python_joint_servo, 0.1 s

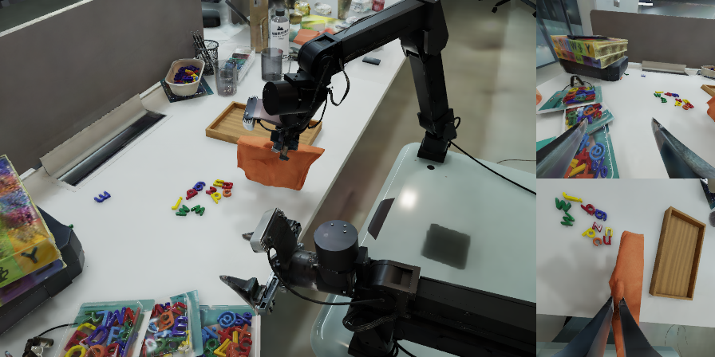R joints 56 116 105 -67 27 33, 316 8 136, 46 -12 -88, 25 -93 26, 10. L joints 5 4 0 -6 -2 -2, 242 315 132, 98 7 -20, 8 -100 5, 88. Camera 5 694 688, 33 -68 -65, -90 -43 0
right.servo_j([0.970, 2.024, 1.827, -1.164, 0.477, 0.581])
right.gripper.move(0.010)
left.servo_j([0.080, 0.071, 0.001, -0.103, -0.029, -0.043])
left.gripper.move(0.088)

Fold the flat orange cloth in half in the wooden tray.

right.servo_j([0.972, 2.017, 1.826, -1.163, 0.483, 0.579])
right.gripper.move(0.000)
